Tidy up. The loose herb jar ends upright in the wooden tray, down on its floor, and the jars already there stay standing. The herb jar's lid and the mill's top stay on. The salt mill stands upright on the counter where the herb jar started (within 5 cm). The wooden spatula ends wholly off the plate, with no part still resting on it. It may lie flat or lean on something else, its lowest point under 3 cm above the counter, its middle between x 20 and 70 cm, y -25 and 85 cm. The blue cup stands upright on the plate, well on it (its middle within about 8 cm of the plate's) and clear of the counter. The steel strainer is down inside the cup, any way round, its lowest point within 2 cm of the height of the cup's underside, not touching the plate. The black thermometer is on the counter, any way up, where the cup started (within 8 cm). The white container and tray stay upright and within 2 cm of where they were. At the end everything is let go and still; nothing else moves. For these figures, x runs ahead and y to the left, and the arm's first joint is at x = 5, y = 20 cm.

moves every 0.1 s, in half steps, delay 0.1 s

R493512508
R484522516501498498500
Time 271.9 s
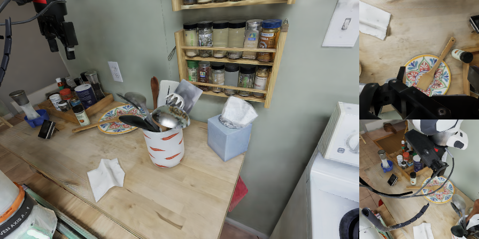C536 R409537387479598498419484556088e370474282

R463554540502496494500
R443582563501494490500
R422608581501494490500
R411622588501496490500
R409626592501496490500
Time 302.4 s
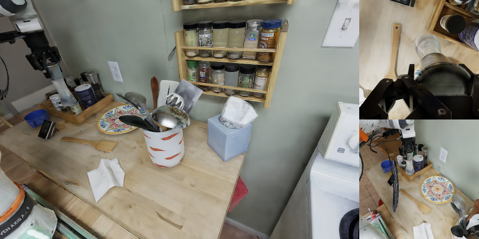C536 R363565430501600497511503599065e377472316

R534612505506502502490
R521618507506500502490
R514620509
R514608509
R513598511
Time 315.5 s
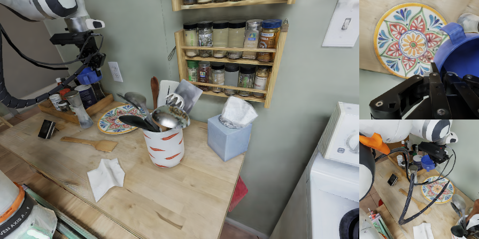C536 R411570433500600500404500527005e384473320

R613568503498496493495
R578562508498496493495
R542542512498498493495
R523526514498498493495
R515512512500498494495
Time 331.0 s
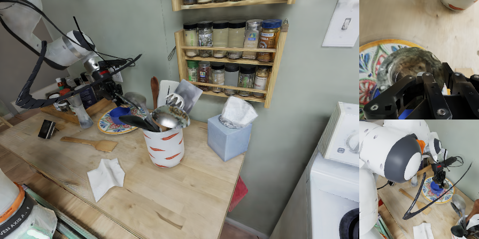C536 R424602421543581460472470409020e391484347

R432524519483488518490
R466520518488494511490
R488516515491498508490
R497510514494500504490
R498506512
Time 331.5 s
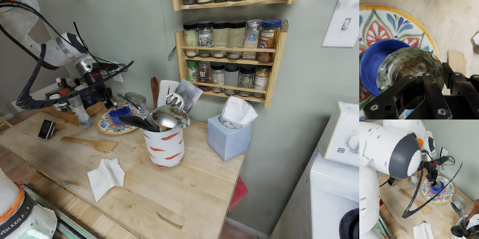C536 R414605422540581457481462409020e390486350

R498504512
R499504510
R499504510
R499504508
R499504504
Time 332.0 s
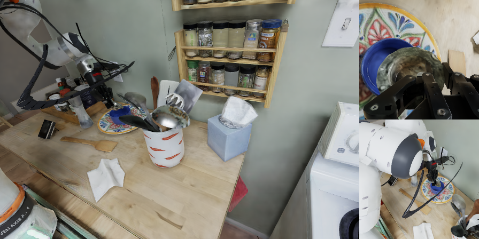C536 R414605423539581456482460410020e390487351

hold
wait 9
R504510499
R508524503
R513542505
R518558508
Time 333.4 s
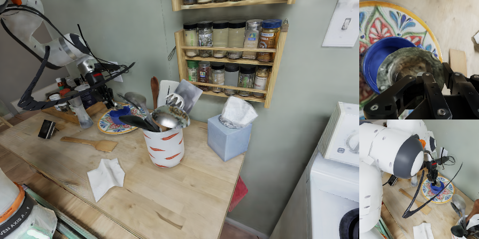C536 R413606424538581456482460410020e391488352

R521564512
R525566519
R526558524505498498490
R525552525507498498490
R519538524507498498490
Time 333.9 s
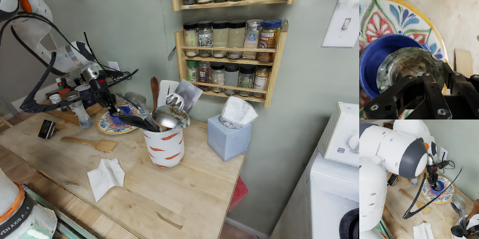C536 R415614423537580454482457411020e392491356

R516528520508500496490
R514520520508500496490
R514518520508498496490
R514518520508498496490
R515518518506498496490
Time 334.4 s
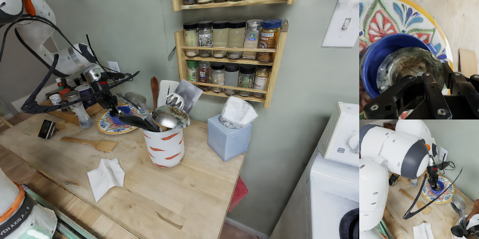C536 R416616424537581454482458411020e393492357

R513516513
R508512509
R504506506
hold
hold
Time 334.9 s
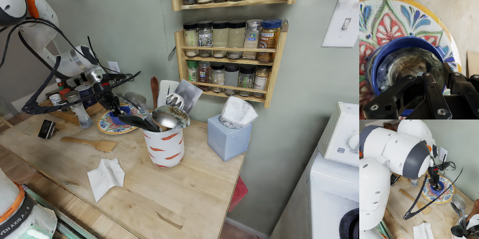C536 R417619426539581456482460410020e393493358

hold
hold
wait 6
R499498497500500500514
R499498497500500500511
R499496497500500500511
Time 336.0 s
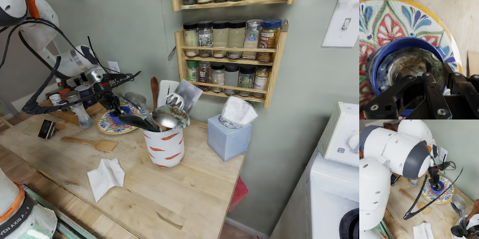C536 R417619426539581456482460410024e393493358

R499496497
R496484501
R492470504
R488452504501506503500
R484440499501512503500
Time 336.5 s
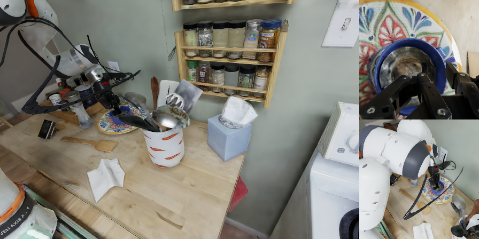C536 R418617427539581457482461410032e393493357

R455434465506532508507
R430434434510550514507
R401444401516566516512
R385454374518576515507
R371462365521582512511
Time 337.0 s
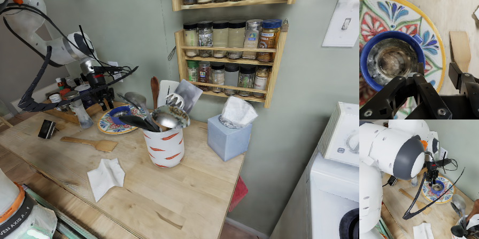C536 R407607422523586455462465414043e391486349

R361470368527584507507
R353476380531586502512
R350478389532588498507
R345484415532588494511
R341490439533590490507
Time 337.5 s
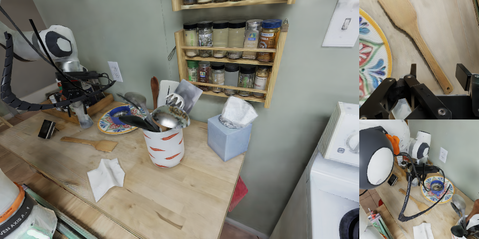C536 R380602404496593464424473441060e383475328

R341500477532590486514
R344510506531592483509
R351520534527592482513
R360526551523592482507
R401524542514568490506
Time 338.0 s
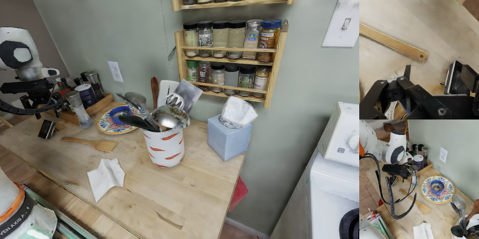C536 R349602404492599488401490488077e374472314

R410530552510562489506
R414532566508562488506
R429528560507550492500
R434528551504540495500
R445526543501532498500
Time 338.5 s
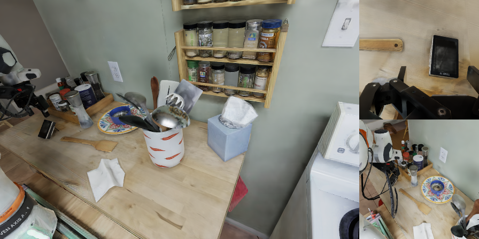C536 R333605412499600499403499526087e373473322

R462520531500522500500
R472514520499514502500
R483510511499508502500
R489508507
R492508506
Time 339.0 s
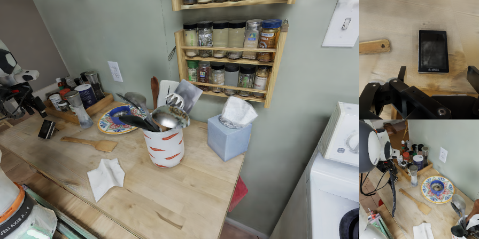C536 R329607416500600500407500537087e374475329

R492508504
R492508504
R495506502
R497502503
hold
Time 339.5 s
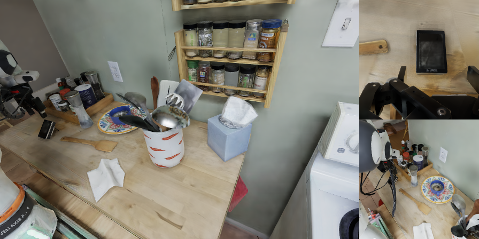C536 R328608417500600500407500537087e374476330

hold
hold
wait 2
R503516499
R503534499498502499500
R501570498498504499500
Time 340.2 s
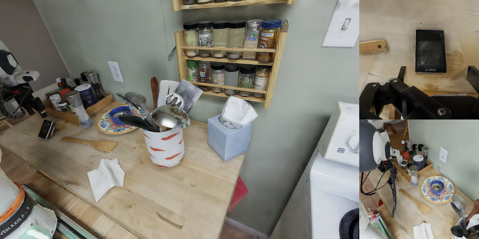C536 R328608417500600500407500537087e374476332

R501600498500506500500
R501602498
R499594496
R499568496
R501546498
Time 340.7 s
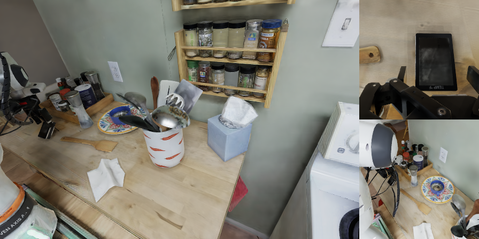C536 R328623417501600500408501539087e376481342

R500524500
R499510502
hold
hold
R503500503500500500460
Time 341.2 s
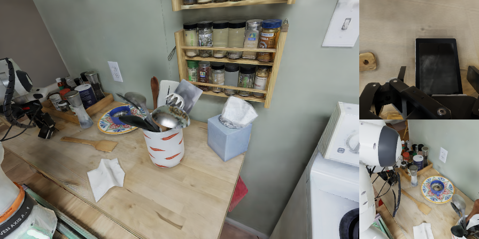C536 R327628416500600500408500540087e376483346

R503502503500500500460
R503502503500500500460
R502502501500500500460
R500500500500500500460
R500500500500500500460
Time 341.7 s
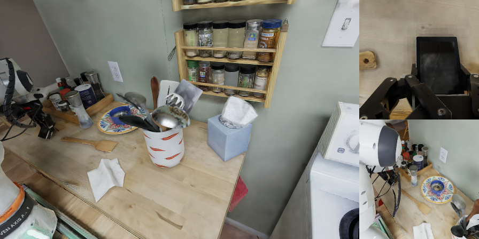C536 R328628417500600500408500540058e376483346

R500480500500500500460
R500460500500500500460
R501442498
R502424494
R506436489
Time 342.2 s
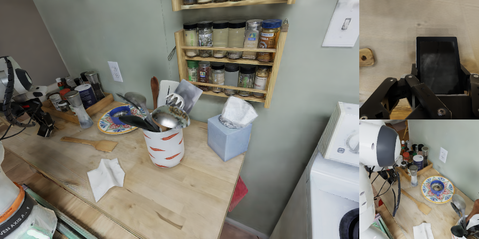C536 R327625418499600501409499541058e376482345

R511452487
R512470483
R513482481494498498490
R513486481494498498490
R512488485
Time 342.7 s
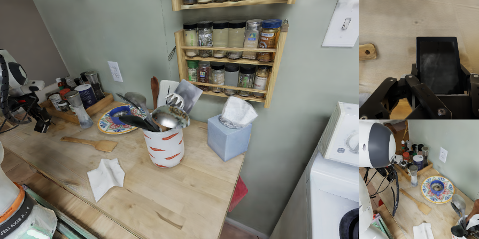C536 R327619419499600501409499541058e375480340

R508490488
R505494491
R503498492
hold
hold
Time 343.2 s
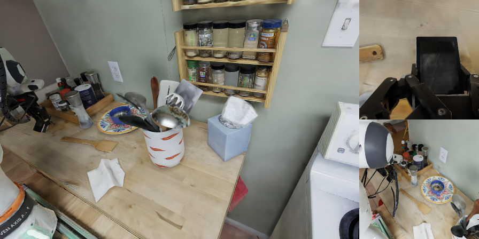C536 R328618417500600500408500540058e375479338

hold
R499502504
R499500504
R497500503
R497500503
R497500503
R497500503
R497500503
R485502514
R471502522
R434502551
R401506574
R372510596
